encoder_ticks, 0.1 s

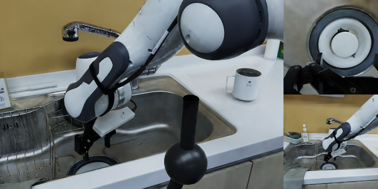R joints 24 52 -1 -86 1 141 -5, 654 280 169, 2 1 -100, -44 90 0, 88. Camera -45 417 742, 82 -35 -45, -39 -92 0
2320,2636,2036,1068,2065,3648,1994,88

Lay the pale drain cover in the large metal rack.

2331,2703,2032,1124,2066,3661,2016,88
